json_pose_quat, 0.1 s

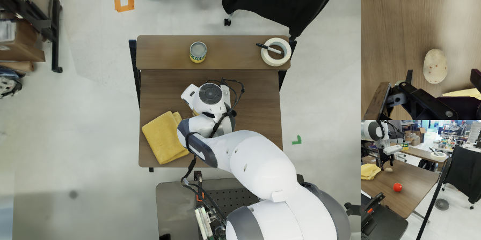R 609 136 35, 0 1 -100, -100 -5 0, 90. Camera 419 225 1095, 16 -1 -99, -2 -100 0
{"arm": {"position": [0.609, 0.136, 0.035], "rotation": [0.004, -0.723, 0.690, 0.005], "gripper": 0.090}}

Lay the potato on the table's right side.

{"arm": {"position": [0.612, 0.132, 0.024], "rotation": [0.003, -0.722, 0.692, 0.001]}}
